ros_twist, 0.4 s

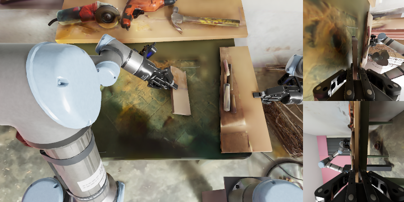R 391 -387 14, -3 100 3, 0 3 -100, 12. L 410 -55 61, -26 -79 -56, -2 -57 82, 17. Camera 12 -6 839, 40 4 -92, 1 -100 -4

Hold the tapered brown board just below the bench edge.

right_twist: {linear: {x: 0.000, y: 0.019, z: -0.002}, angular: {x: 0.01, y: 0.01, z: -0.02}}
right_gripper: {position: 0.000}
left_twist: {linear: {x: -0.002, y: 0.017, z: -0.008}, angular: {x: -0.04, y: 0.00, z: 0.02}}
left_gripper: {position: 0.000}
